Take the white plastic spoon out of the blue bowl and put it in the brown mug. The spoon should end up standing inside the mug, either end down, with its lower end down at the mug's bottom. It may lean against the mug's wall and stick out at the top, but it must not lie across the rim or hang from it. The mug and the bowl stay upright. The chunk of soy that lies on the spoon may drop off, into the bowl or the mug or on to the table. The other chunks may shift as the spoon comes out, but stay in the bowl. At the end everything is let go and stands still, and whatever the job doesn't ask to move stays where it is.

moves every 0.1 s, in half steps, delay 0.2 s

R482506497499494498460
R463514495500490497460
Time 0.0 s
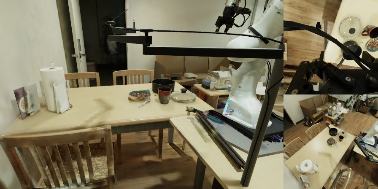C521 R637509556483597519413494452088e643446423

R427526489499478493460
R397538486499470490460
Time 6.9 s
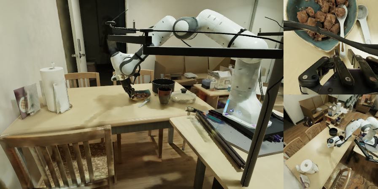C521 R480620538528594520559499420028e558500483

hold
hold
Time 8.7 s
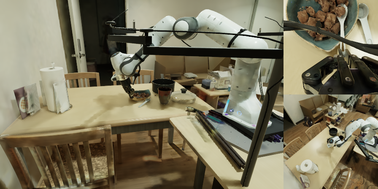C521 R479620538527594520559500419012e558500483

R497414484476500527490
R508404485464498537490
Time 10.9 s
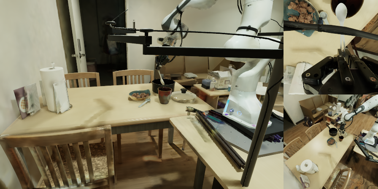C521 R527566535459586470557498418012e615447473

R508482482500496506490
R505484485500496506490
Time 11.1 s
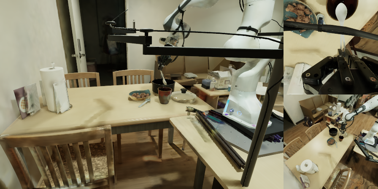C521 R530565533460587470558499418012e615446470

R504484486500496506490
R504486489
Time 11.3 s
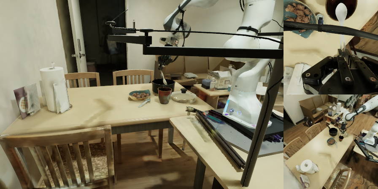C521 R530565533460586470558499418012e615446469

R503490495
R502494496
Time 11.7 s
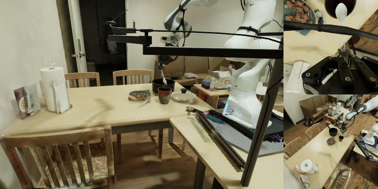C521 R531563531458586470559500419012e615445467

hold
hold
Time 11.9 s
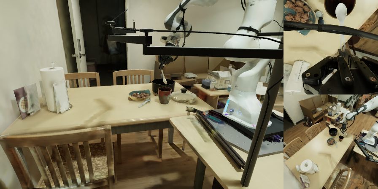C521 R531563531458586470559500419012e615445466

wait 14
R498500504
R498498504
R498498504
R497518503
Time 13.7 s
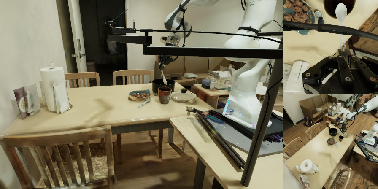C521 R531564531458586469559500419012e615445467

R497538500
R497574497
R499602496
R501622492
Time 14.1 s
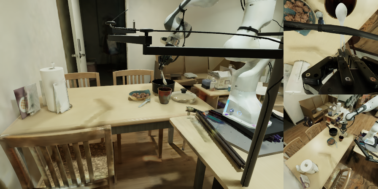C521 R530565531458585470559500419012e615445468

R502630490
R501620492
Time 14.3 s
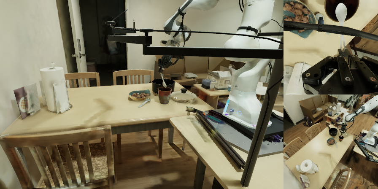C521 R530572532457585470558500418012e615447473

R503606495500494497490
R505584496502494496490
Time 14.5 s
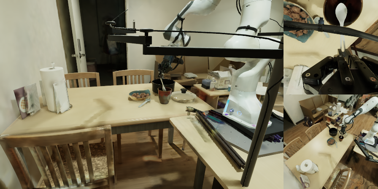C521 R530581531457585470557500418012e615450480

R504568499503494497490
R503546503505494496490
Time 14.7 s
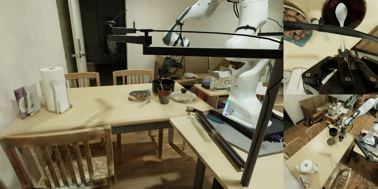C521 R530588530457584469557499418012e614452485

R503532503506494498490
R503520503505494496490
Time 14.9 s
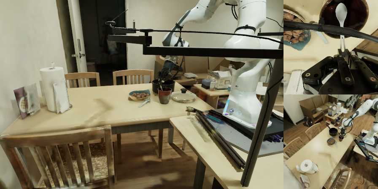C521 R530593530457584468557499418012e614455489

R503514503505494496490
R503510503505494496490
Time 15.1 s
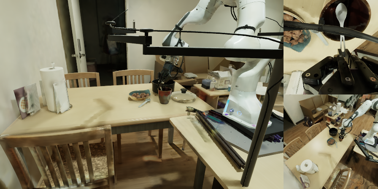C521 R530595530456584468557499418012e614456491

R504508502505494496490
R506510500505494496490
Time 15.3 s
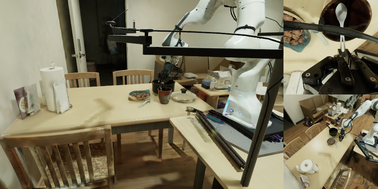C521 R530595530456584468557499418012e614456491

R506510500505494496490
R504508502503496497490
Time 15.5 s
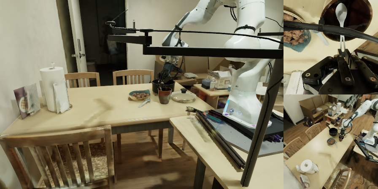C521 R530595530457584468558499418012e614456491

R503504500
hold
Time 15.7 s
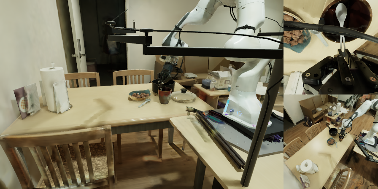C521 R530596530458585469559499419012e613456491

hold
hold
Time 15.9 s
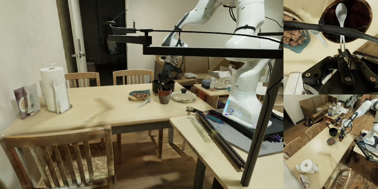C521 R530596530458585469559499419012e613456491

hold
hold
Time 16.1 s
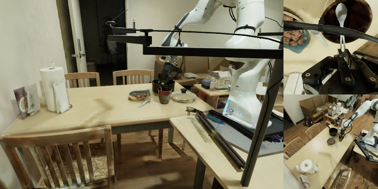C521 R530596530458585469559499419012e613456491

R500500500500500500540
R500498500500500500540
R501498502500500500540
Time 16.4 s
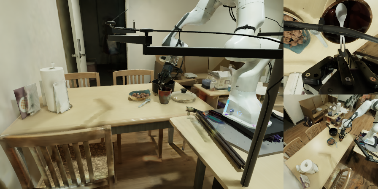C521 R531596530458585469559499419012e613456491

R501498502500500500540
R507486505500500500540
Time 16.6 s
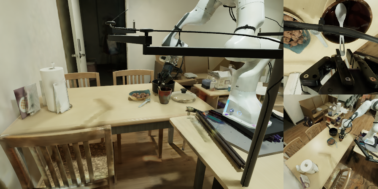C521 R530596530458585469559500419026e613456491

R512474508500500500540
R521446511500500500539
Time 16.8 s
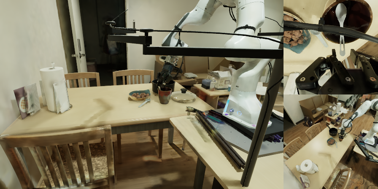C521 R530596531458585469559500419045e613456491

R527418513500500500529
R532388512499500498520
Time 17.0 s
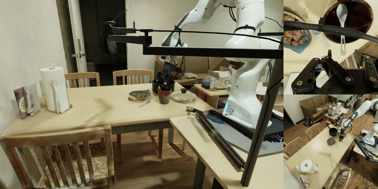C521 R530595532458586470559500419063e613456490

R533368508499500498511
R530372501
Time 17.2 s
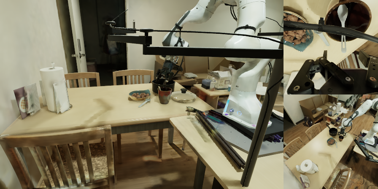C521 R531591533458585470559501420081e614454488

R524386495
R519414489497504497500
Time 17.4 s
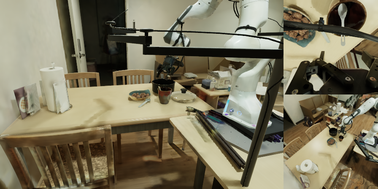C521 R533582535458585470560501420087e615451482

R514436485496504498500
R511460485494506500500
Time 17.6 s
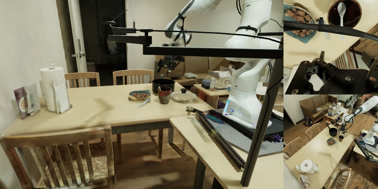C521 R534574536459586470561502421087e615448476

R509476486493506501500
R508486488493506501500
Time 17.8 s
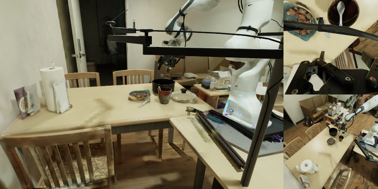C521 R535570536459586471561502421087e615447473

R508490488493506501500
R505490488493506501500
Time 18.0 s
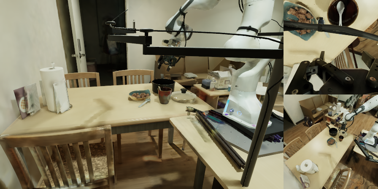C521 R535569536459587471561502421087e615446472

R505490488493506501500
R505490490494506500500
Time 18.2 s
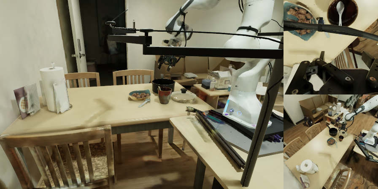C521 R535569536459586470561502421087e615446472

R503492492
R502494493
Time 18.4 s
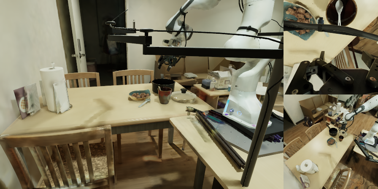C521 R535569535458586469560501420087e616446471

R502498493
R500502494
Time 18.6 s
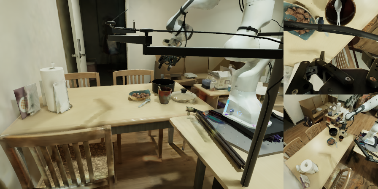C521 R536568535458585469559500419087e616446471

R500502497
hold
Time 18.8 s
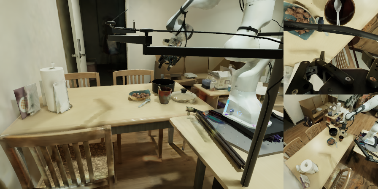C521 R536567535458585469559499419087e616446470

hold
hold
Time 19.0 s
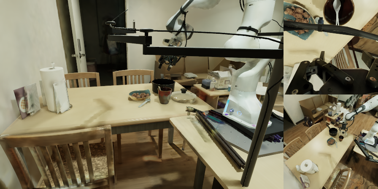C521 R536568534458585469559499419087e616446470

hold
hold
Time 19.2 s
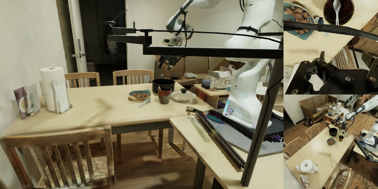C521 R536568534458585469559499419087e616446470

hold
hold
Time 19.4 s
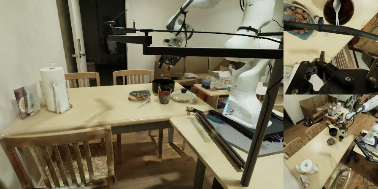C521 R536568534458585469559499419087e616446470

hold
hold
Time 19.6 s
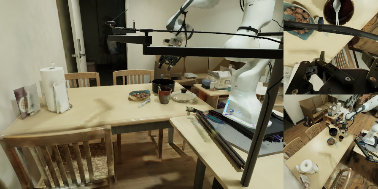C521 R536568534458585469559499419087e616446470

hold
hold
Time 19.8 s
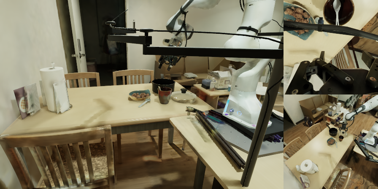C521 R536568534458585469559499419087e616446470

hold
hold
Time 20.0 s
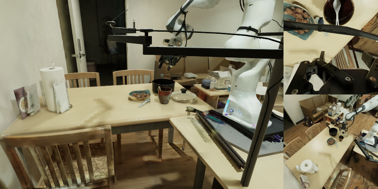C521 R536568534458585469559499419087e616446470

hold
hold
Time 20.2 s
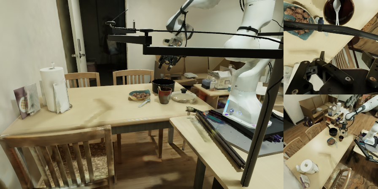C521 R536568534458585469559499419087e616446470

done
